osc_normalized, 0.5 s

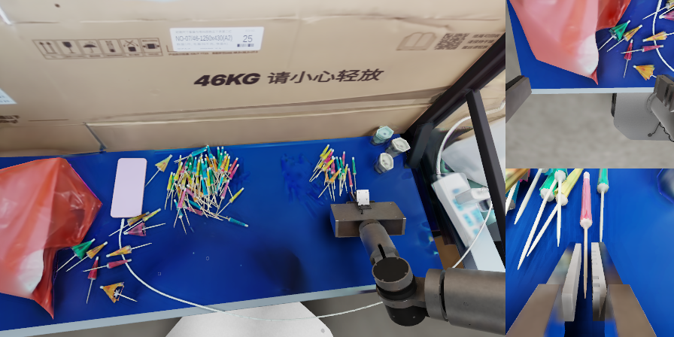R 501 -283 20, 69 -18 -70, -6 -98 19, 7. L 386 447 280, 2 0 -100, 3 -100 0, 78. Camera 281 56 772, 38 -10 -92, -8 -99 8

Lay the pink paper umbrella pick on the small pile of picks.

[0.064, -0.032, 0.137, 0.000, 0.000, 0.000, 0.85, 0.000, 0.000, 0.000, 0.000, 0.000, 0.000, -0.99]
